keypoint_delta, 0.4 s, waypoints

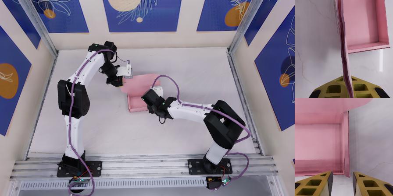R 41 890 490, -7 80 60, 99 -1 12, 26. L -140 830 574, 37 93 -7, 3 -9 -100, 1. Camera 955, 0 86 51, 100 0 0

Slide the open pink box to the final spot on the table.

R493498505502494512511493509 L500500500500500504500500495
